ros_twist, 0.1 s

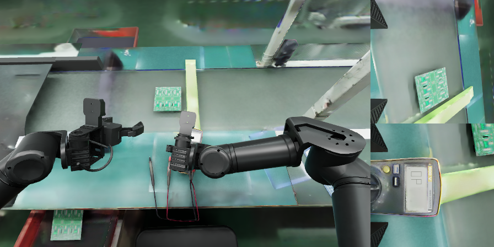R 417 -15 33, 36 -7 -93, -19 -98 0, 108. L 501 217 137, 69 -14 -71, -19 -98 1, 107. Camera 158 4 717, 50 -1 -87, -2 -100 0

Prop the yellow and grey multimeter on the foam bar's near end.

right_twist: {linear: {x: 0.000, y: -0.002, z: 0.043}, angular: {x: 0.00, y: 0.00, z: 0.00}}
right_gripper: {position: 0.108}
left_twist: {linear: {x: 0.000, y: 0.000, z: 0.000}, angular: {x: 0.00, y: 0.00, z: 0.00}}
left_gripper: {position: 0.108}
